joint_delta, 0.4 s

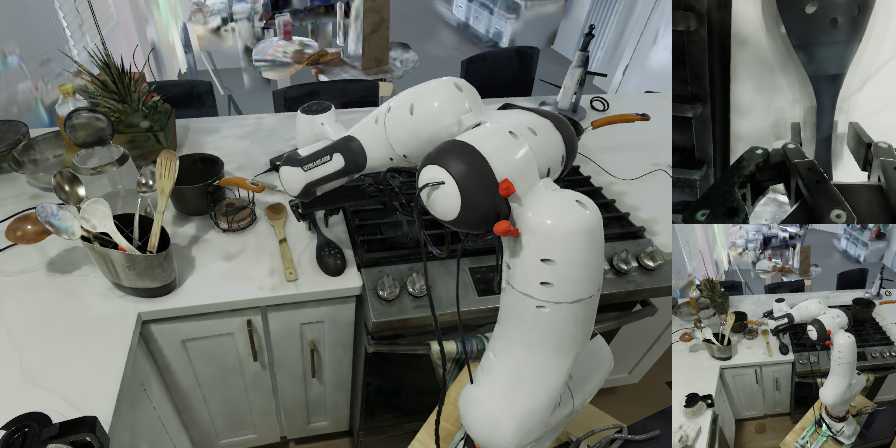R joints -16 13 1 -114 -3 134 19, 601 -173 33, 9 -7 -99, 55 83 -1, 38. Camera 6 438 756, 50 -58 -65, -75 -66 0

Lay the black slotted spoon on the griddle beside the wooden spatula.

R498513501496503530494499
